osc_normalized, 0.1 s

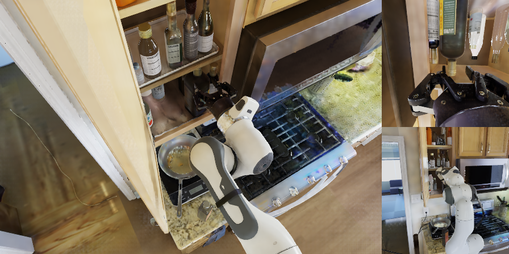R 770 16 753, 98 13 -15, -13 99 0, 57. Camera 259 224 1419, 47 -15 -87, -29 -96 1

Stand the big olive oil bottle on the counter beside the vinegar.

[0.062, 0.008, -0.006, -0.001, -0.004, -0.004, -0.31]
